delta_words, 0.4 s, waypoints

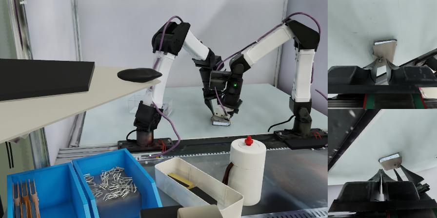R 279 483 1231, -4 97 25, -88 -15 45, 0. L 233 488 1305, 31 94 14, 94 -29 -16, 23. Camera 534, 0 35 94, 100 0 0

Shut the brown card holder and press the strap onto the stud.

R left 43 away 14 tipaway 2 ccw 8 tipright 2 L down 8 near 1 tipright 1 close 1
